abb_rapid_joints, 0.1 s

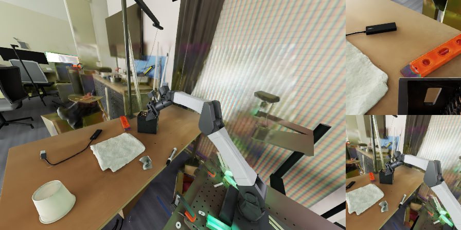R joints -8 145 143 -45 -40 -32, 612 6 120, 61 57 -55, 67 -75 -3, 34. Camera 139 353 438, 56 -71 -43, -75 -65 12
MoveAbsJ [-8.0,144.6,143.4,-45.3,-40.1,-32.4], vmax, fine, tool0;
g_MoveTo 33.7;

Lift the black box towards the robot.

MoveAbsJ [-7.3,142.5,140.0,-42.2,-38.8,-31.8], vmax, fine, tool0;
g_MoveTo 34.3;
